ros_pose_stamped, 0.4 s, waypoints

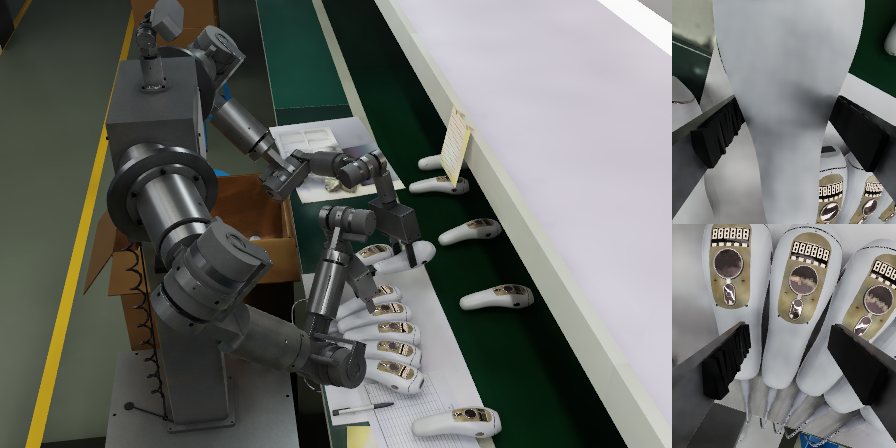R 389 -104 95, 32 11 -94, 32 -95 0, 58. L 534 77 77, 26 -19 -95, 35 -89 27, 64. Camera 103 -1553 1337, 12 82 -56, 99 -14 0
right_pose: {position: {x: 0.3889, y: -0.1042, z: 0.0953}, orientation: {x: -0.972, y: -0.160, z: -0.169, w: 0.027}}
right_gripper: {position: 0.0580}
left_pose: {position: {x: 0.5343, y: 0.0768, z: 0.0769}, orientation: {x: 0.967, y: 0.196, z: 0.109, w: 0.120}}
left_gripper: {position: 0.0640}

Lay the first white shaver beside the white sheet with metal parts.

right_pose: {position: {x: 0.3888, y: -0.1042, z: 0.0951}, orientation: {x: -0.972, y: -0.160, z: -0.169, w: 0.027}}
right_gripper: {position: 0.0585}
left_pose: {position: {x: 0.5342, y: 0.0768, z: 0.0849}, orientation: {x: 0.967, y: 0.196, z: 0.109, w: 0.120}}
left_gripper: {position: 0.0229}
